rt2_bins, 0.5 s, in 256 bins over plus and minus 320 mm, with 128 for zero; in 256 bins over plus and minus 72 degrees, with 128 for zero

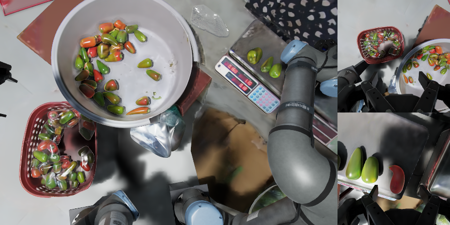R 455 -728 374, 0 0 -100, -50 -86 0, 88. L 446 282 650, 3 -2 -100, 93 -36 3, 88. Camera 240 -53 1290, 16 -12 -98, -16 -98 9

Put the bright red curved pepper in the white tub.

0 127 129 123 128 128 127 56 128 128 128 128 128 128 1
